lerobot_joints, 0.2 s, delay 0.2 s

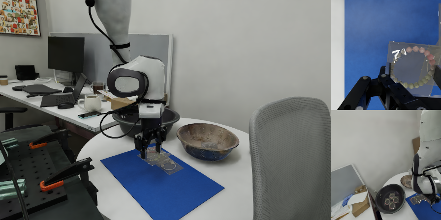R joints 12 41 -8 -135 37 175 54, 465 -23 74, 2 -2 -100, 99 10 2, 65. Camera 82 -538 447, 62 73 -30, 77 -63 5
{"j1.pos": 12.4, "j2.pos": 41.0, "j3.pos": -7.8, "j4.pos": -134.5, "j5.pos": 36.6, "j6.pos": 175.0, "j7.pos": 54.5, "grip.pos": 74}

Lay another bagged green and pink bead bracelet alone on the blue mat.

{"j1.pos": 1.5, "j2.pos": 49.1, "j3.pos": -11.4, "j4.pos": -118.4, "j5.pos": 31.2, "j6.pos": 164.5, "j7.pos": 47.1, "grip.pos": 29}
